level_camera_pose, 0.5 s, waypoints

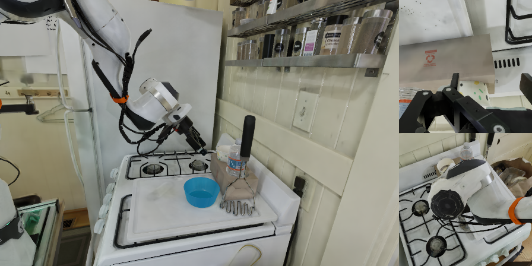R 40 327 751, 67 74 2, -1 -2 100, 75. Camera 493, 2 32 95, 100 -6 0
R510582438567574502499498600075

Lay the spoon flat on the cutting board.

R486588437531595493479514597017
